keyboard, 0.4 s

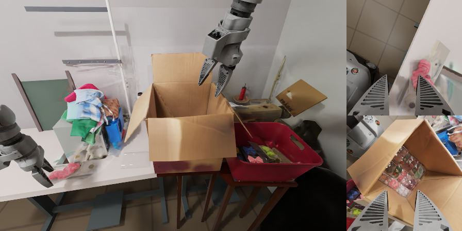R 136 204 508, -14 95 28, -65 -31 70, 72. L -558 570 376, 0 100 8, -54 -6 84, 75. Base. Camera 653, 0 54 84, 100 1 0

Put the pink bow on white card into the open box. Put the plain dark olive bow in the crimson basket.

L> x1 B 18 2 0.0
